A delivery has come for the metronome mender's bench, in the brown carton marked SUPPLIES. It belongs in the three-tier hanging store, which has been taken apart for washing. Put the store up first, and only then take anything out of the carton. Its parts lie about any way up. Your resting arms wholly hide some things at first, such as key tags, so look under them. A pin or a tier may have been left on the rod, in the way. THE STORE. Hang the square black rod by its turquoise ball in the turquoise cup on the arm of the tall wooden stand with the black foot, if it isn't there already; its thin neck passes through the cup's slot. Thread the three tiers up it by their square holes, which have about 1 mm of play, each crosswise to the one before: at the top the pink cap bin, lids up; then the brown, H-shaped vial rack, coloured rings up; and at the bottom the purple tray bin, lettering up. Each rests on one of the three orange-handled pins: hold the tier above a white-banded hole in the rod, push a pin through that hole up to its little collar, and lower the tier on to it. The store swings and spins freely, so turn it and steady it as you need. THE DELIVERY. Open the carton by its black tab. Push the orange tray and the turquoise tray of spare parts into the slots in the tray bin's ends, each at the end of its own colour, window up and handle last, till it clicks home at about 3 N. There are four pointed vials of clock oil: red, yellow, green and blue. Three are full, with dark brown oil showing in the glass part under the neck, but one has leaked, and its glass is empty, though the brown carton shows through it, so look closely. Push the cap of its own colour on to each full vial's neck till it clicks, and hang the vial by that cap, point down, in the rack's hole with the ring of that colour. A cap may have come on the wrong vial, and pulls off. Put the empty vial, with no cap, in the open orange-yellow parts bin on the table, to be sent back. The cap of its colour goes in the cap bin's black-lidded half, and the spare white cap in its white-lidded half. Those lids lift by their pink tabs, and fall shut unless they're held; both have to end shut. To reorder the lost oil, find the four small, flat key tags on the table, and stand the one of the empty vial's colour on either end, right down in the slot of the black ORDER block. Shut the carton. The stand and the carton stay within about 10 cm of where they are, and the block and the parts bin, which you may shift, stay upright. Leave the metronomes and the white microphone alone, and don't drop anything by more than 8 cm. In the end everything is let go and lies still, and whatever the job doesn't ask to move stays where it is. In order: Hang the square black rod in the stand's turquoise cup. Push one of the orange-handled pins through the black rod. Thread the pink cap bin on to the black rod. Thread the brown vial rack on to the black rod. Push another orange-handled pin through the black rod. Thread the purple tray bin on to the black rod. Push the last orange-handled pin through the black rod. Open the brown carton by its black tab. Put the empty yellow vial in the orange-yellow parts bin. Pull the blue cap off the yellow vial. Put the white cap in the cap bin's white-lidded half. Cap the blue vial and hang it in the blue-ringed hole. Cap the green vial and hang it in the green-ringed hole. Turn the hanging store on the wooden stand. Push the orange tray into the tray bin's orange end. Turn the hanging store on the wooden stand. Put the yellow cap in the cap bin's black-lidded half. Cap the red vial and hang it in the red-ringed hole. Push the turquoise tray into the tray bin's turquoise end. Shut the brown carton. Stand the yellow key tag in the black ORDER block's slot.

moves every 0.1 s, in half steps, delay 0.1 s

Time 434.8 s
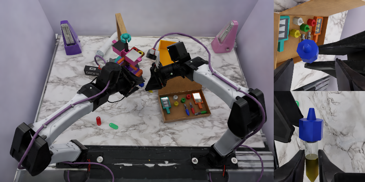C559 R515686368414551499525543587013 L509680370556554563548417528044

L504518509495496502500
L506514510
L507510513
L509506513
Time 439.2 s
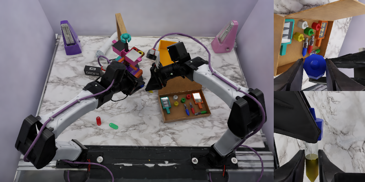C559 R515686368414552499525543587013 L510684373554558562548419533023

R525510486 L477480515
R524504487 L481478515
R523498489 L486474511507502499490
R525492490505500503490 L487472507505504498490
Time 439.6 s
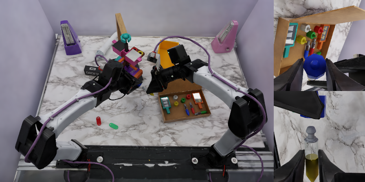C559 R517689366415553498525545586013 L507685374552559562548420536023

R523492489505500503490 L490472506505506498490
R520492492505498503490 L493474505504506500490
R514490494505498503490 L497474501504506500490
R513492493 L500476500504506500490
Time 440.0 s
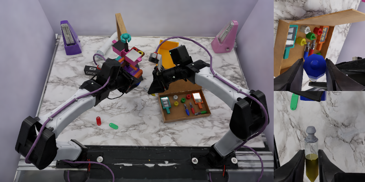C559 R518689366415553498526544586013 L506684375552558562548419535023

R513492493 L500480500504504500490
R513492493 L500480500504504500490
R510490494 L499482502504504500490
R505492494 L497486501
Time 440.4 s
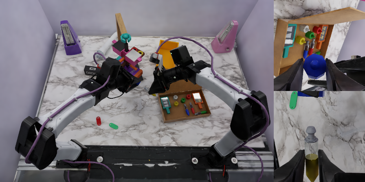C559 R519689365415552499525543587013 L506683375553558562548419534023

R503498495 L498492499
R500502496
R501504498
hold
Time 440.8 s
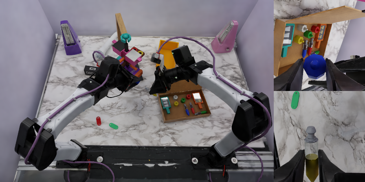C559 R520688365414552499524542587013 L506681375553557562549419533023

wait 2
R513494518501516494490
R529484532502530487490
R542474546503544481490
R551466554503554477490
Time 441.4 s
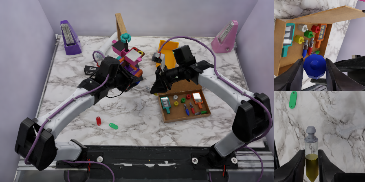C559 R522687366415553503529542586013 L506681375553557562549419533023

R552460562504560475490
R554454567504564473490
R556456572504564473490
R558458571504566473490
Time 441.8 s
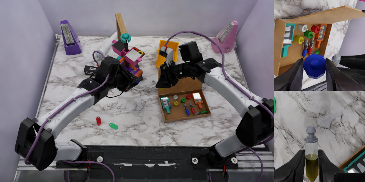C559 R528683372425562521552537577013 L506681375553557562549419533023

R559466574504566473490
R558474576504564473490
R557474582506564474490
R557476591506564474490
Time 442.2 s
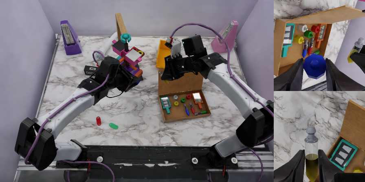C559 R535679379440569539573529562013 L506681375553557562549419533023

R555484601505566476490
R555490605504566475490
R552494611504564478490
R550492614506564479490
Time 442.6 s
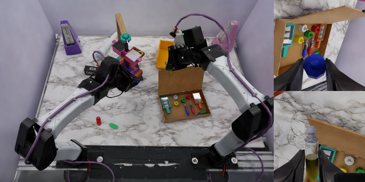C559 R541675391458573553588520542013 L506681375553557562549419533023

R543494593506552483490
R540500594506552483490
R538504595508552484490
R532502588509546487490
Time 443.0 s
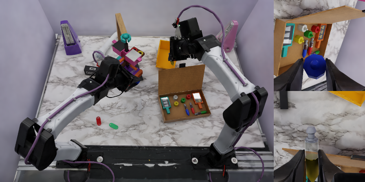C559 R545675403475575561596513524013 L506681375553557562549419533023

R532516592509548487490
R532526592507550486490
R527520585509544487490
R517534587512542488490
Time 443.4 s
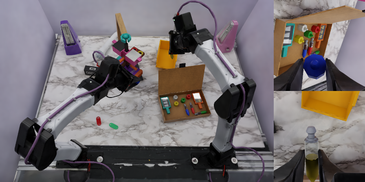C559 R547678415488575565599508509013 L506681375553557562549419533023

R509542580512540488490
R503540584516540490490
R498544590520540492490
R499550587519538494490
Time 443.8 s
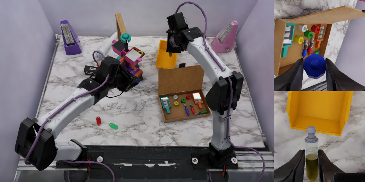C559 R548686423501576565600503495013 L506681375553557562549419533023

R497542579519534494490
R501532574521530495490
R507522566521528495490
R513516560518524495490
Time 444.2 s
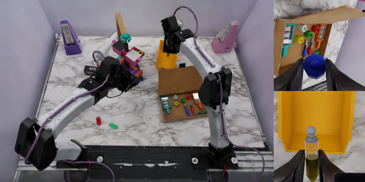C559 R548696431509576564599500485013 L506681375553557562549419533023

R514508558520522496490
R513500551518520495490
R513504542516516495490
R513504538513514496490
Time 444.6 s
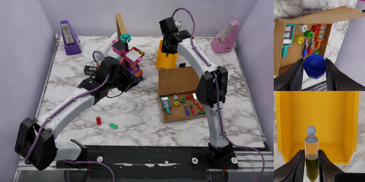C559 R547700434512575565598500482013 L506681375553557562549419533023

R514508534512512495490
R514514534512512495490
R514520534510510494490
R513522533510510494490
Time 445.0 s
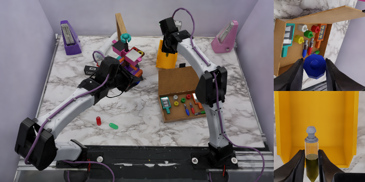C559 R548700435512575565598500482013 L506681375553557562549419533023

R512524530508508493490
R511522528506508492490
R512520526506508492490
R511516523508508493490
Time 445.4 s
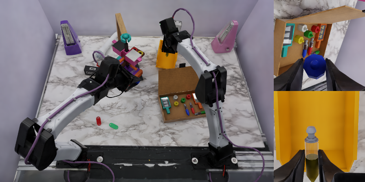C559 R548702436512575565598500481013 L506681375553557562549419533023

R511508523508508493490
R511504523510508494490
R511506523508508493490
R512504521508508493490
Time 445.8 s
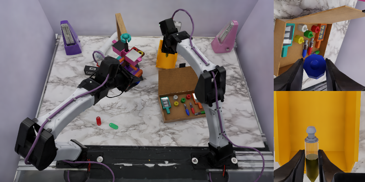C559 R548703437513575565598500481013 L506681375553557562549419533023

R510504516507508495490
R507496513506506496490
R504486509507504499490
R502486505
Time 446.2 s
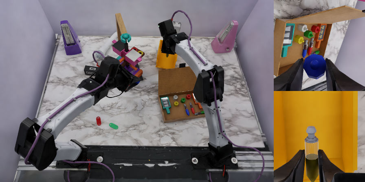C559 R549705439517573566598497479013 L506681375553557562549419533023

R499488502
R498492499
R496492498
R496492498
R496492498
R497494496
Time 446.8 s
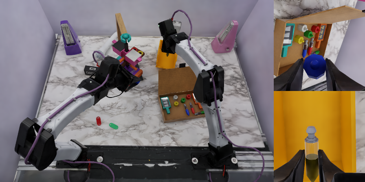C559 R550704439518572567597497478013 L506681375553557562549419533023

R497496496
R497496496
R497496496
R499496497
R499496497
R499496497
R499496497
R499496497
R492520480499498502490
R485544463
R481558453496496503490
R479556470
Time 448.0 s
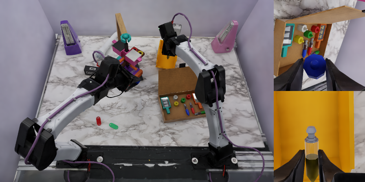C559 R551709436519574565597495478013 L506681375553557562549419533023

R476542495506498505490
R479536505508498506490
R487530507507500504490
R489530504
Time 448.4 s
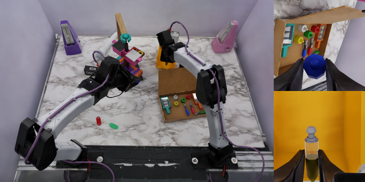C559 R549716433518574565598496479013 L506681375553557562549419533023

R494530504
R497530505
R500534504502500501490
R503540504
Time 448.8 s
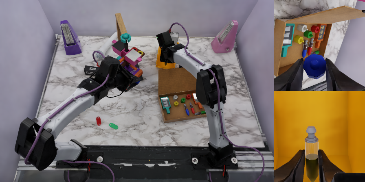C559 R548717434517573567598497478013 L506681375553557562549419533023

R505546503
R506544505500498500490
R505542503
R505544498
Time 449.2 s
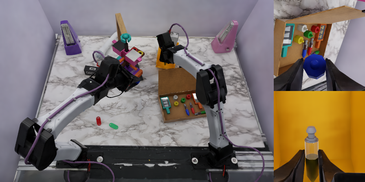C559 R548718435516571568598499478013 L506681375553557562549419533023

R505538498
R503532499
R504532497
R504532496495498497490
